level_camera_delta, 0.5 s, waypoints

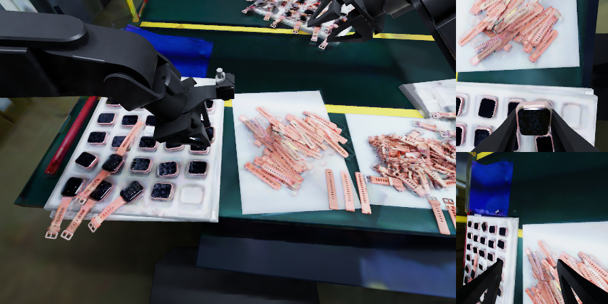R 197 233 430, -50 76 41, 85 53 6, 62. L -43 315 222, 45 89 4, 1 4 -100, 36. Base. Camera 464, 0 86 51, 100 0 0

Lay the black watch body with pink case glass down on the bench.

R466491501496494525501 L517467550502498470489 B500500500
